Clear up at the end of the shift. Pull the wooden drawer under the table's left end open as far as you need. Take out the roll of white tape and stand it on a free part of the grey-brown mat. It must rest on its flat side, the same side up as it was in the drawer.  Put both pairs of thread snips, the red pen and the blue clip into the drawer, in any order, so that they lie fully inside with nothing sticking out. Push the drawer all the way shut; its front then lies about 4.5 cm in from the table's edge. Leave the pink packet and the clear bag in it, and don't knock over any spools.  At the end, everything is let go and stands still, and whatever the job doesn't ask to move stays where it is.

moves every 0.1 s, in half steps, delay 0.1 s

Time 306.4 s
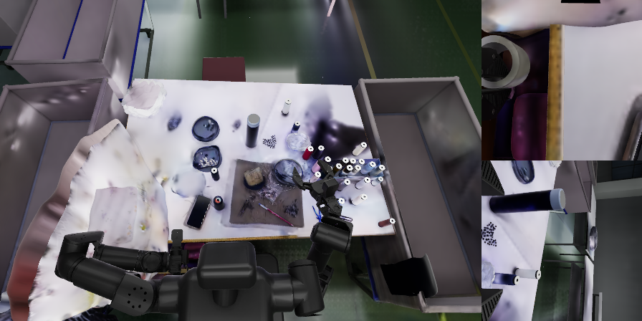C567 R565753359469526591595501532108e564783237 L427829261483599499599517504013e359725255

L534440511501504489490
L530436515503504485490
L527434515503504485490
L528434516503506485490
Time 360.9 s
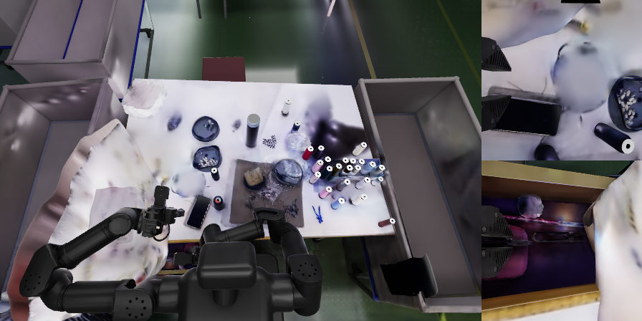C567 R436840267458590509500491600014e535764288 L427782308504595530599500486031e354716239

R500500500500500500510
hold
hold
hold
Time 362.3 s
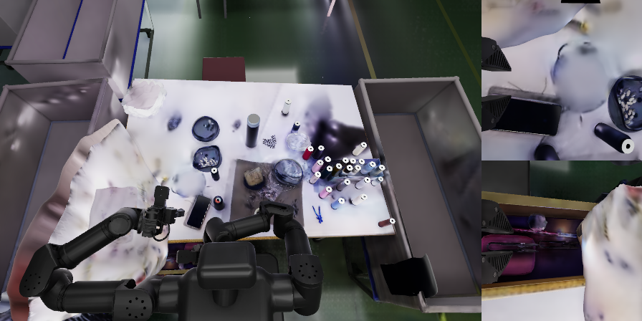C567 R445816264458591500498499600024e541758294 L427782308504595530599500486031e354716239

R549448520498512491505e522458534
R552454520499516488508e523448538
R558458528502520486506
R558460525500520484509
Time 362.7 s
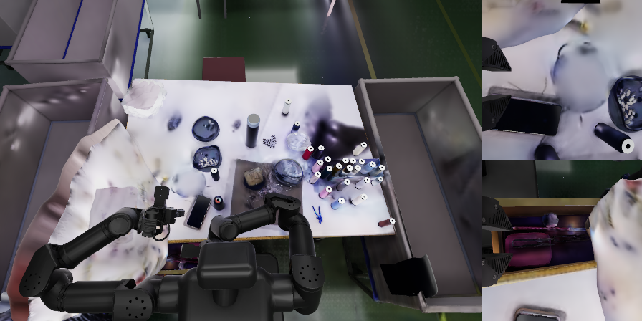C567 R455806268465594503510501600032e546750300 L427782308504595530599500486031e354716239

R557462524499520486506
R558462525500520487509e533422538
R560460524499520486506e534410540
R562460530502518486508
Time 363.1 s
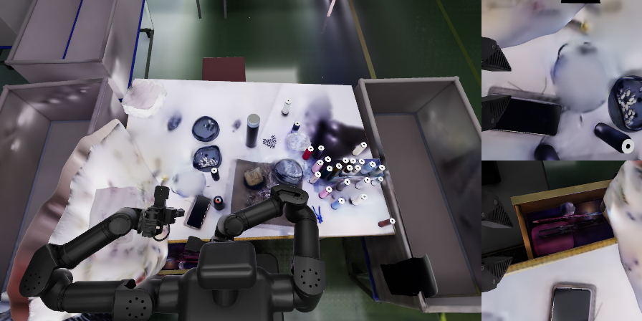C567 R467798271476597504525502597041e552739305 L427782308504595530599500486031e354716239

R561464529500520487506
R563468525498522491507e554432511
R561470526499522496505e562424507
R568476531502520496505
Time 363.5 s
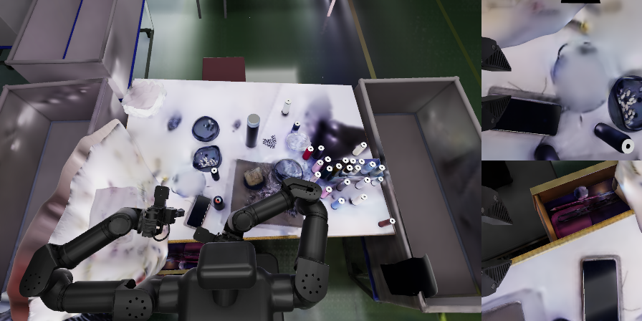C567 R480791276483598506539501592048e562728307 L427782308504595530599500486031e354716239

R569482527500522497500
R570488524501522502500
R568490525504522505500e595454466
R570496524505522506500e598452456
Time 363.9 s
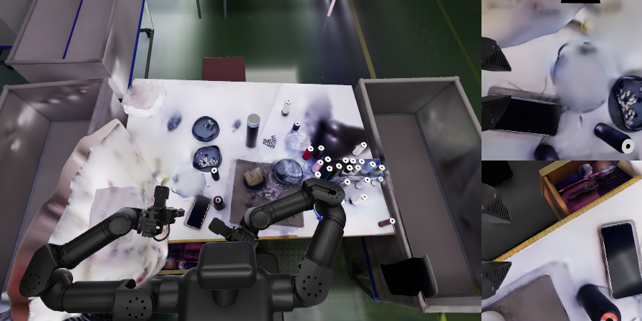C567 R493789280484598508553502585051e580721302 L427782308504595530599500486031e354716239

R575496530508520504500
R573500524504522505500
R569500522505522506500
R570498521505522506500
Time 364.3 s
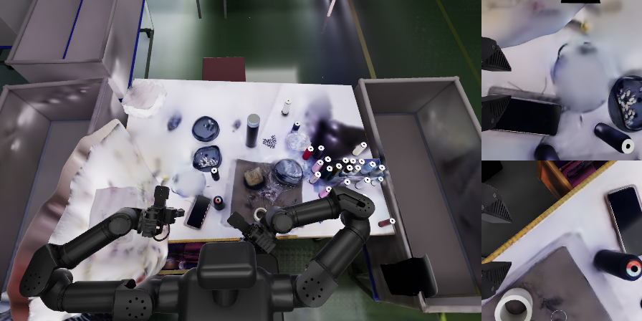C567 R507788286482597516565500576051e598716289 L427782308504595530599500486031e354716239

R572498520505520506500
R573500524507522505500
R571500523507522505500
R570500521507522505500
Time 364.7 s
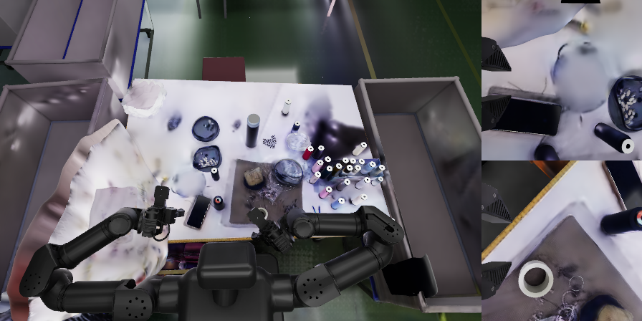C567 R521788291480595523575500566051e613714269 L427782308504595530599500486031e354716239

R571498523507522505500
R571498523505522503500
R573498524507522502500
R573498524508522504500
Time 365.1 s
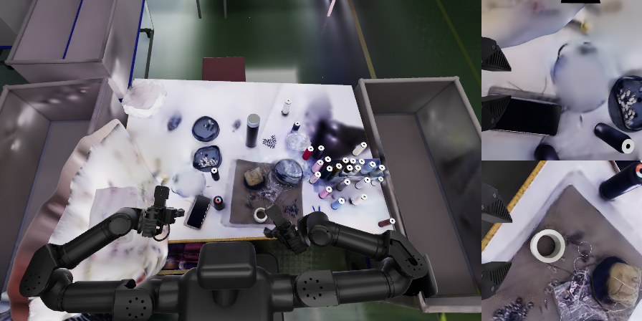C567 R535788295481594530584500554051e620711247 L427782308504595530599500486031e354716239

R573498524508522504500
R573498524508522504500
R573498524507522502500
R574500523507522502500e489478422
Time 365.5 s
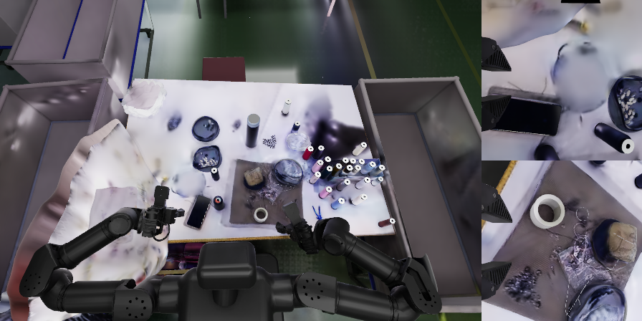C567 R550788300483591537591500541051e621709227 L427782308504595530599500486031e354716239

R571500523507522502500e486478427
R576502519506522501500
R573504521507522502500
R571510523507520502500
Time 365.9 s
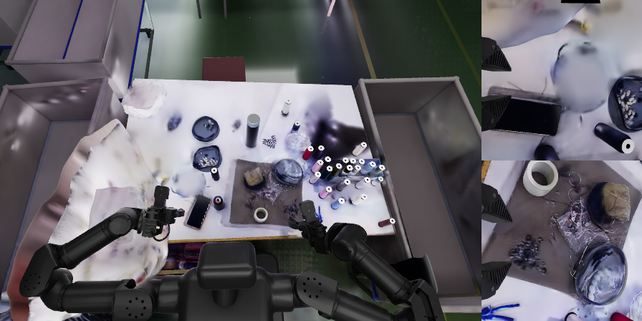C567 R564788305487589544596500527051e618707215 L427782308504595530599500486031e354716239

R569516520507518502500
R566524519506514501500
R562532517503512500500
R556540517501508502500e500494500
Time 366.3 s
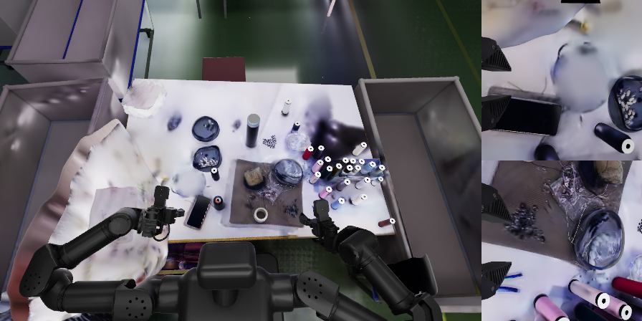C567 R577793310491587549598500518051e616707209 L427782308504595530599500486031e354716239

R555546515e502492506
R547550508
R536544507
R528534506
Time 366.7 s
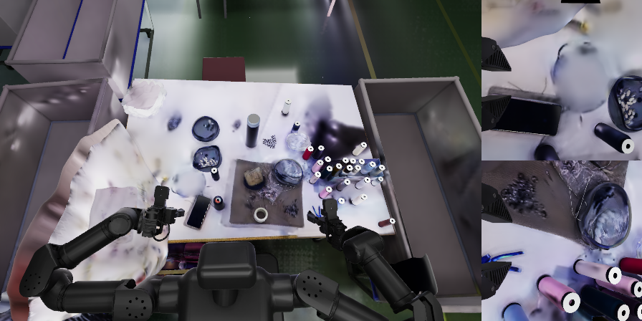C567 R587801313492586550599500516051e617707210 L427782308504595530599500486031e354716239

R517520502
R512516503
R511518504
R514518504
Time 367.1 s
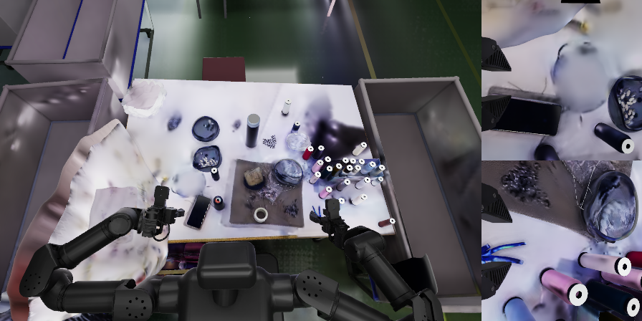C567 R590805314492586550599500516051e617707211 L427782308504595530599500486031e354716239

R511514501
R510512503
R510512503
R510512503
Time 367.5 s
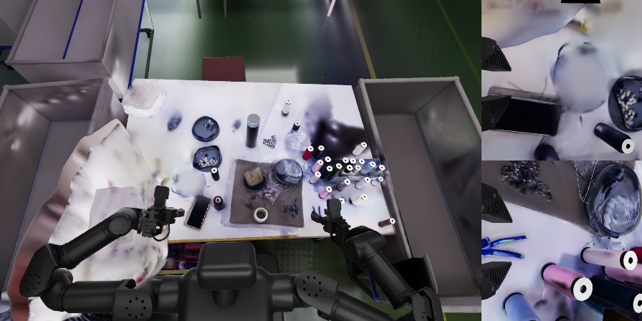C567 R593808315492586550599500516051e618708213 L427782308504595530599500486031e354716239

R510512503
R504508502
hold
hold
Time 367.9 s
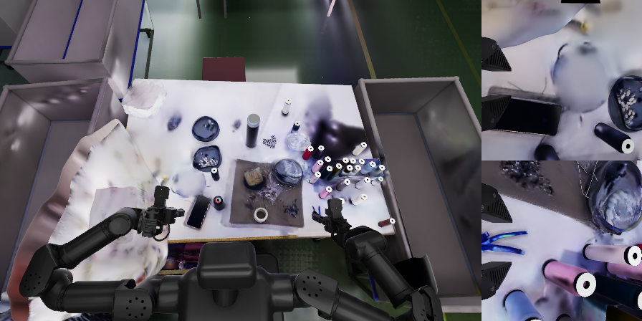C567 R594809315492587549599500516051e618708213 L427782308504595530599500486031e354716239

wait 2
R503510498500498500494
R506518498500494500494
R506524495500494500494
R503524498
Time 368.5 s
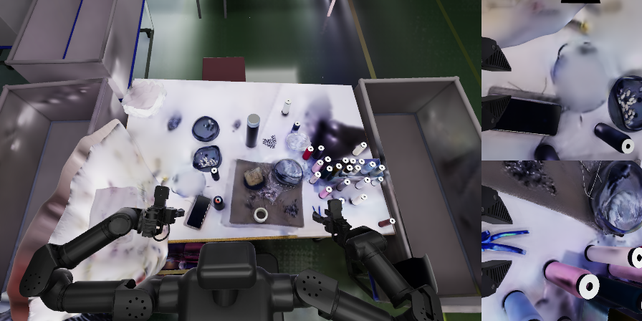C567 R595812315490586550598500519046e618708214 L427782308504595530599500486031e354716239

R500524497
R499522498
R500514497
R500504497
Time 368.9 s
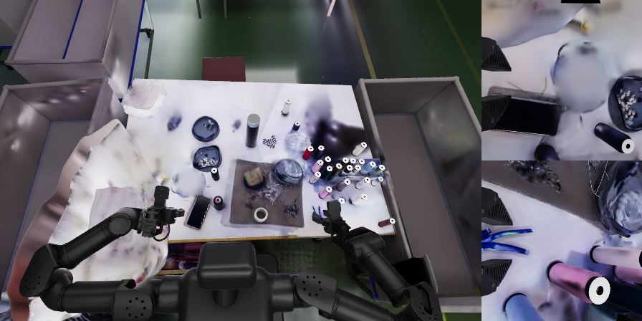C567 R595816314490586549598500519045e619709215 L427782308504595530599500486031e354716239

hold
hold
hold
R503500500500500500460
R503500500500500500460
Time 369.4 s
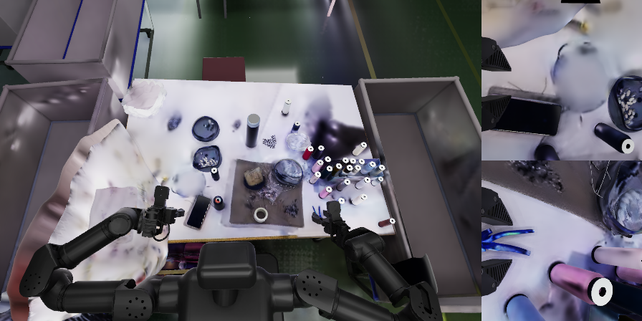C567 R595816314490586550598500520035e619709216 L427782308504595530599500486031e354716239

R500500500500500500466
R500500500499500498475
R500500500500500500475
R498500501500500500475
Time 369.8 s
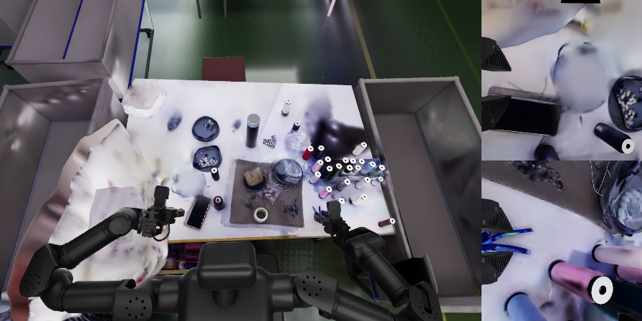C567 R595816315490586549598500520025e618709215 L427782308504595530599500486031e354716239

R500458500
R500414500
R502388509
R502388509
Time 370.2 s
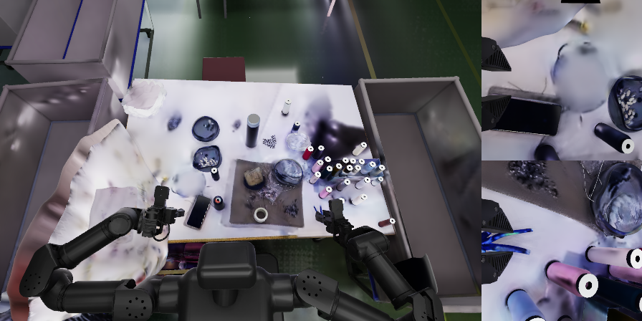C567 R594803314490587548598501519008e617706211 L427782308504595530599500486031e354716239

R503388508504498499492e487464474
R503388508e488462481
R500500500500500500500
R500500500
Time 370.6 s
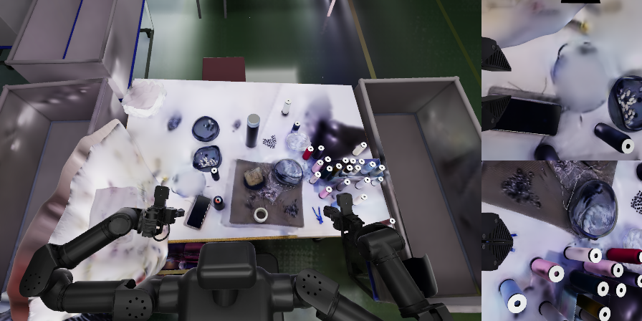C567 R595787316490585551598499520000e615701206 L427782308504595530599500486031e354716239

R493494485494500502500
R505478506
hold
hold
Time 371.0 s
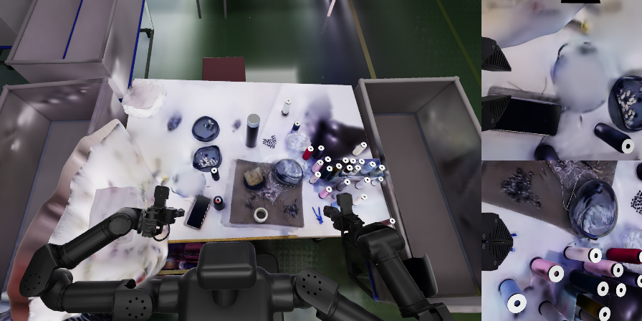C567 R594787314489587549598501520000e616701208 L427782308504595530599500486031e354716239

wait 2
R500518497493500498514
R502538493485500497511
R499554493480498498522
R501560492479500496516
R498538494486500498511
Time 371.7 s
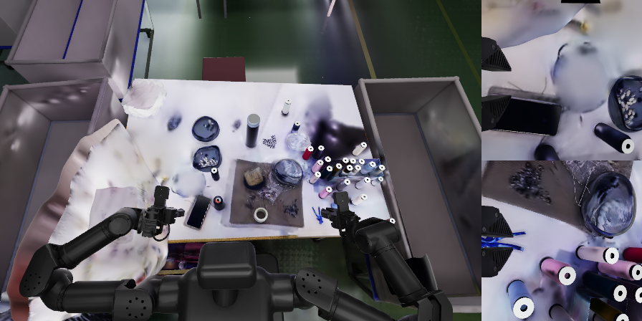C567 R595796313492592538598500519020e618702215 L427782308504595530599500486031e354716239

R496534495488498497518
R502538496486500496516
R498540497486500498511
R499524496492500499500
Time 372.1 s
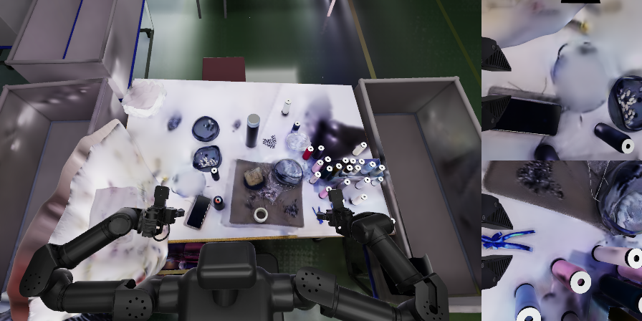C567 R595803312494595530598500519037e620703223 L427782308504595530599500486031e354716239

R499518496494498499515
R499520496492500499515
R500520497492500499511
R499518498494498499500
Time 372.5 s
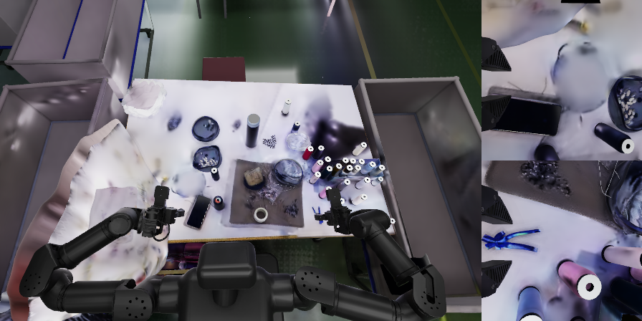C567 R595807311495597525598500519051e621705228 L427782308504595530599500486031e354716239

R499516498494500499500
R499516498494500499500
R499516498494500499500
R500512497
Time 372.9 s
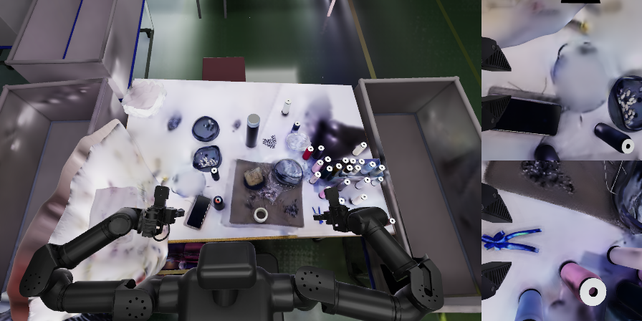C567 R596810311496597522598500519051e621705231 L427782308504595530599500486031e354716239

R499506498
hold
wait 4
R499508498500500500496
R498512497
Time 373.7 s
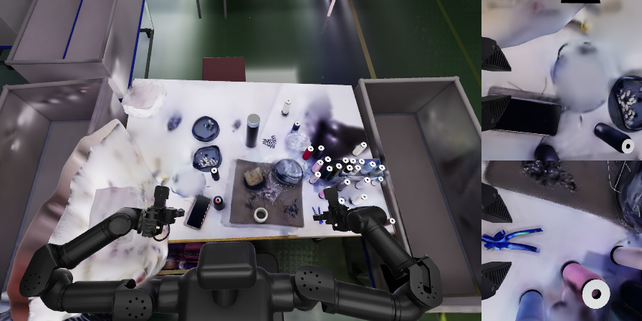C567 R596811311496598521598500519051e621706232 L427782308504595530599500486031e354716239

R498512497
R499512498500500500495
R499512498
R499512498
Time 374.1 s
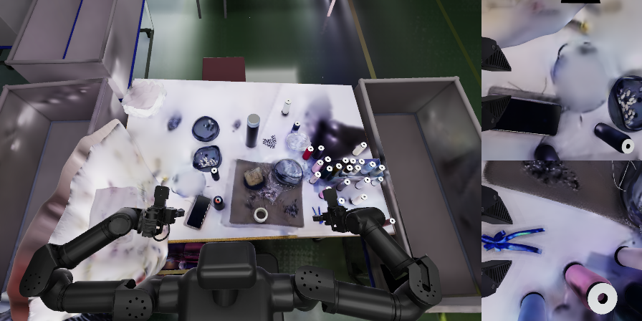C567 R595813310496598521598500519046e621706233 L427782308504595530599500486031e354716239

R500512500
R498514501
R498512501
R500512500
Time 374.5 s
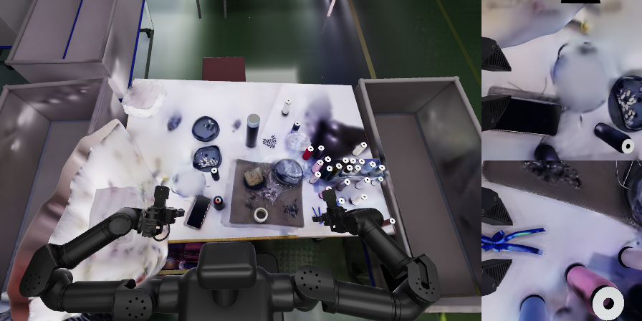C567 R595816310496598521598500519045e621707233 L427782308504595530599500486031e354716239

R500512500
R500512500
R500512500
R501514502
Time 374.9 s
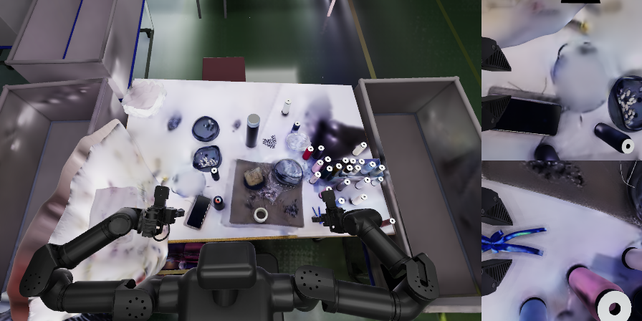C567 R595818310496598521598500519045e621707234 L427782308504595530599500486031e354716239

R500500500
R500500500
hold
hold
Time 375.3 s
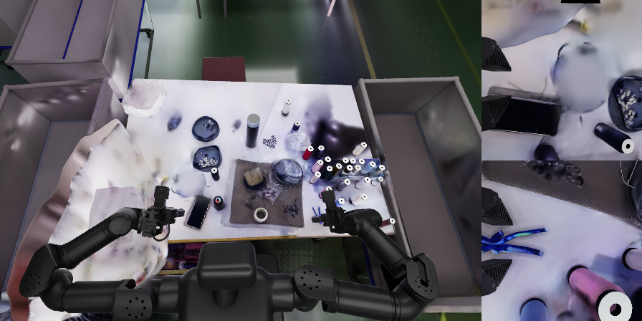C567 R595818310496598521598500519045e621707234 L427782308504595530599500486031e354716239

R503498500500500500460
R503498500500500500460
R502500499500500500465
R500502497500500500472
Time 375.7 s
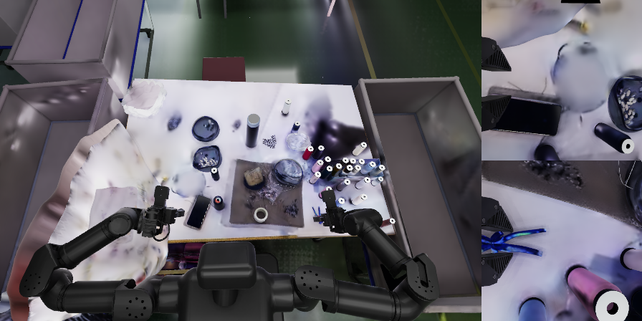C567 R595817310495598521598500519028e621707234 L427782308504595530599500486031e354716239

R500502497500500500472
R500502497499500498472
R500458497
R500414497
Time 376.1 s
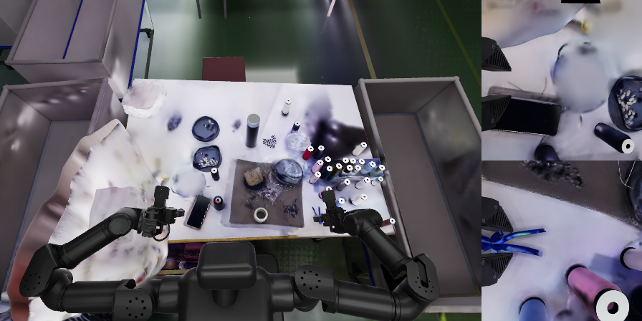C567 R595815308496598519598500519029e621706232 L427782308504595530599500486031e354716239

R501386514
R502384516
R501384514
R503386513
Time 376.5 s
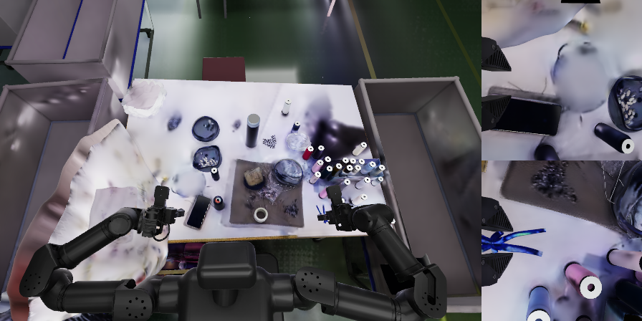C567 R594793308496598519598500519029e621703229 L427782308504595530599500486031e354716239

R504430512e496478495
R504474512e498482497
hold
hold
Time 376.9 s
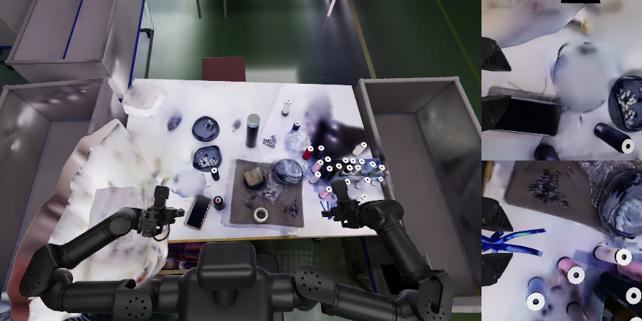C567 R595785309496598520598500519029e621701228 L427782308504595530599500486031e354716239

R498498504
R498498504
hold
hold
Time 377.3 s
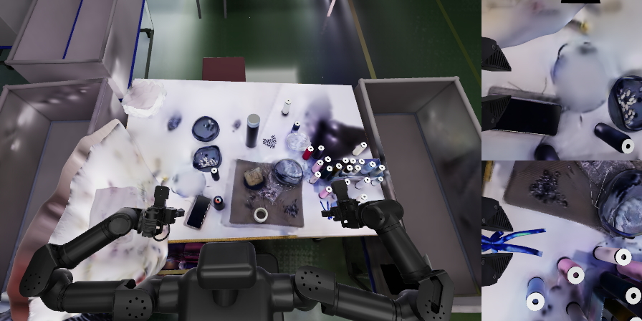C567 R595785310496598521598500519029e621700228 L427782308504595530599500486031e354716239

hold
R473500491501492502490
R445498485501484502490
R433498479501482502490
R431498480504480502490
R428500480504480502490
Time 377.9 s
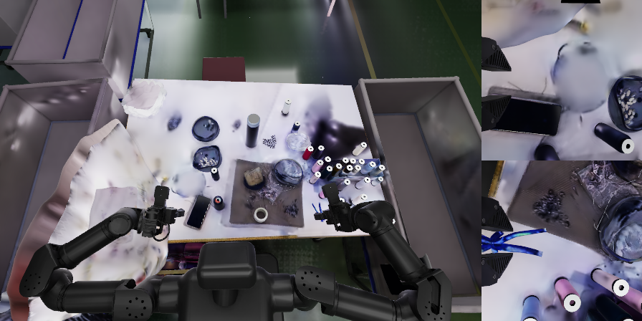C567 R583784306492597522595501531029e620700228 L427782308504595530599500486031e354716239

R430500479503482500490
R430500479501480502490e501492514
R430500479501480502490e501492517
R431500478503480500490
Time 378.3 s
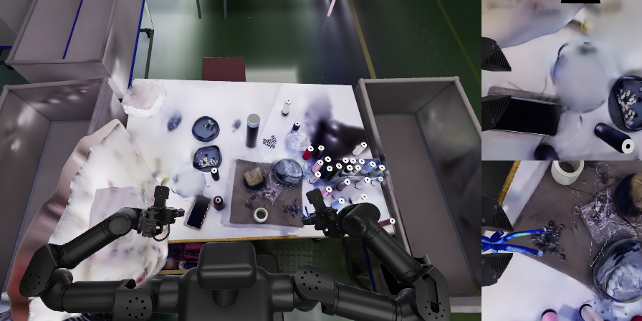C567 R569784302489597522590500543029e621700230 L427782308504595530599500486031e354716239

R427502476501480502490
R429500477501480502490
R429500477501480502490
R430500479501480502490
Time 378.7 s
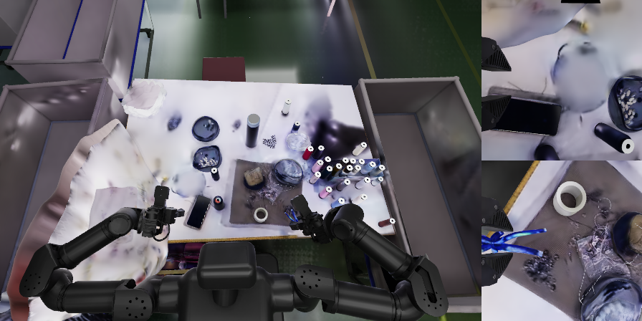C567 R555784297485596522583500555029e621702236 L427782308504595530599500486031e354716239

R427500479501478502490
R427500479502478503490
R426500477502480503490
R429500477501480502490
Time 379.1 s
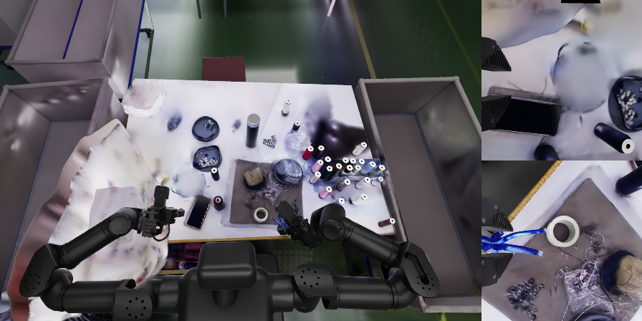C567 R540784294481596522575499566029e620707248 L427782308504595530599500486031e354716239

R427500476500480503490
R427500476501480504490
R426502474501478504490
R426502474500478503490
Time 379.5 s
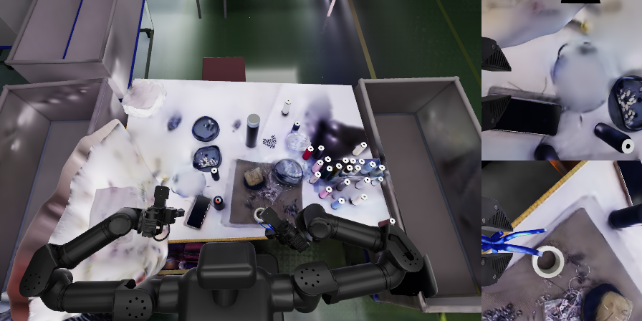C567 R526784289477595520565500576029e616716262 L427782308504595530599500486031e354716239

R426500474500480503490e452566584
R427500476500480503490e445564579
R426500474498480504490
R427500476500480503490
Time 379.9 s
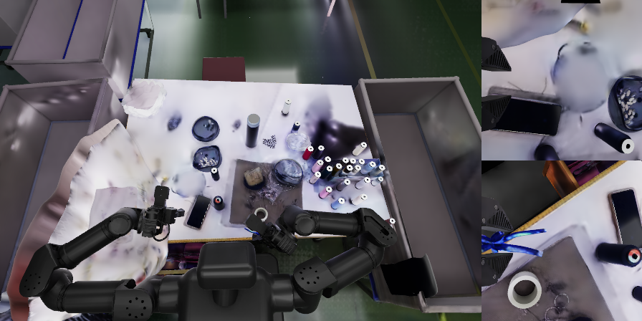C567 R512784285473595517553500585029e606727278 L427782308504595530599500486031e354716239

R429500477501480502490
R429500474500480503490
R430500476500480503490e431494564
R430504479501480502490e431482562
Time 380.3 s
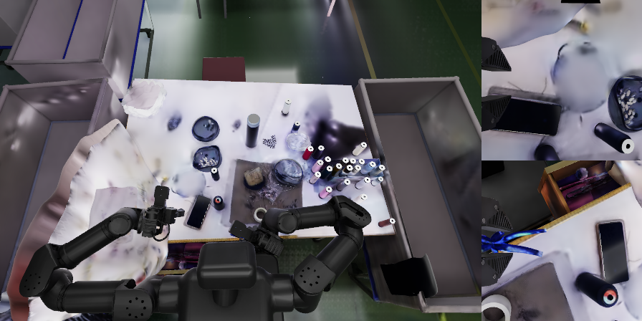C567 R497784280469594513541502591028e592733291 L427782308504595530599500486031e354716239

R434508484504480502490
R433516479501480502490
R434520478501480502490e427496540
R437526478501482502490e430492534
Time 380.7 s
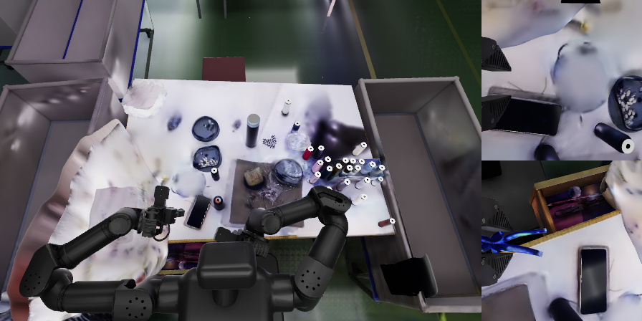C567 R483787276465593510528501596028e577733301 L427782308504595530599500486031e354716239

R441530483501484502490
R444538481500484500490
R445544479500484500490
R447546478498484501490
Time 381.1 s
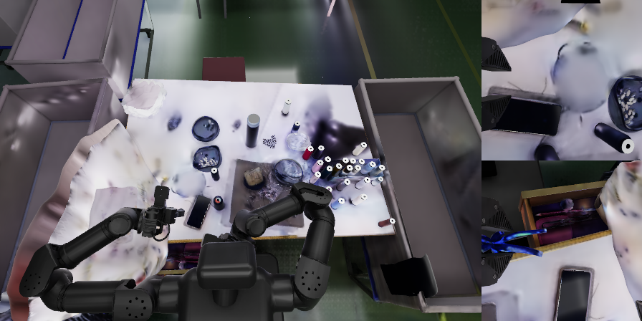C567 R471793273463593507518500598028e564735305 L427782308504595530599500486031e354716239

R448544480498484501490e444520503
R447544481500486500490e443518502
R448546482500486500490
R448546480500484500490
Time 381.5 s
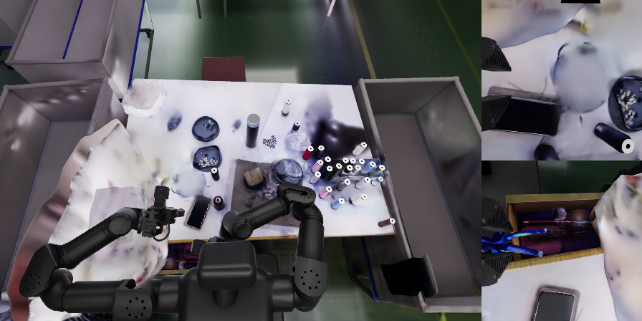C567 R460802269461592503507500600028e553740305 L427782308504595530599500486031e354716239

R450546481500486500490
R450550481502488499490
R454554483503490500490
R459558487506494501490
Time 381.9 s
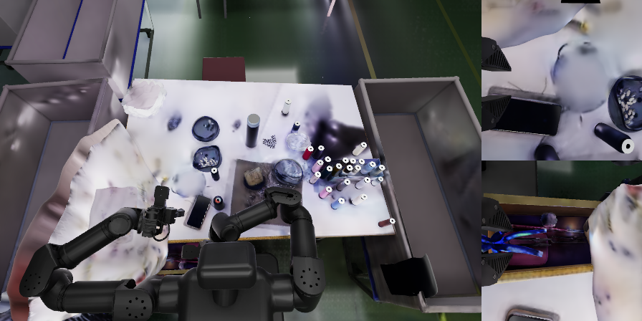C567 R449812266460591501498498600028e543746303 L427782308504595530599500486031e354716239

R465562492507498499490
R471564492507502499490
R478558495507504499490e477546467
R487542493e485540471
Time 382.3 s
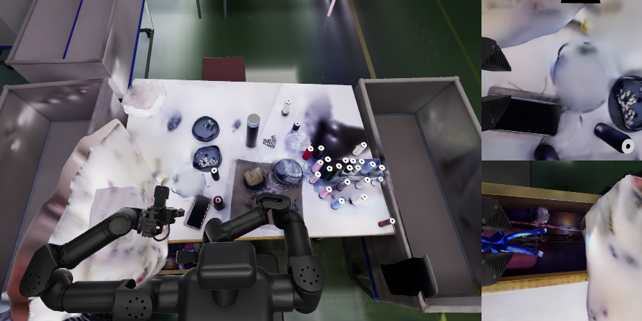C567 R442824266459591507499492600028e537752298 L427782308504595530599500486031e354716239

R491534492502500499490
R492530499
R498530497
R499522498
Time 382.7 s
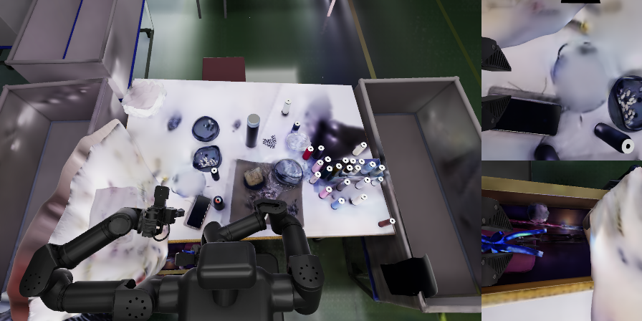C567 R441830266459591508499491600028e536757295 L427782308504595530599500486031e354716239

R500518500e499520483
R500516500e501522482
R502516499
R501516502
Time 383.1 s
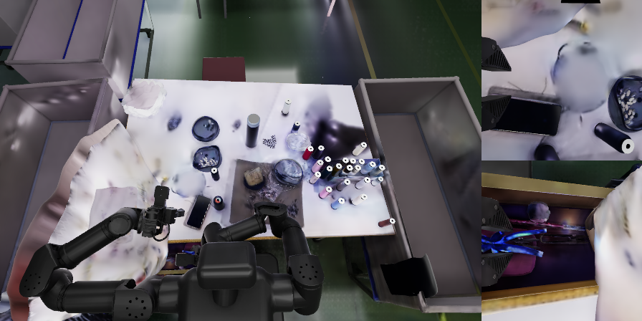C567 R440833266459591508499491600028e537759293 L427782308504595530599500486031e354716239

R502518503
R503518500
R503510500e501512489
R503504500e500512490
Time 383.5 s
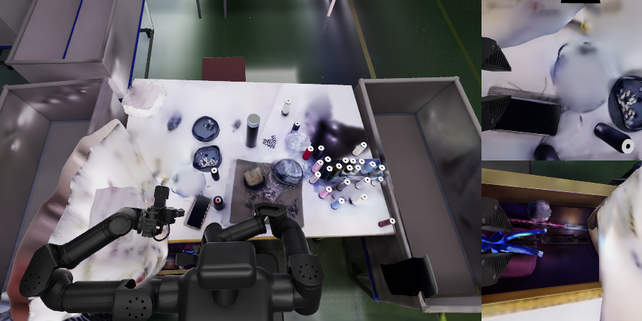C567 R440835266459591508499491600028e537760292 L427782308504595530599500486031e354716239

hold
hold
R502502503
R502502503
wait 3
R500500500502502499514
R500500500502502499512
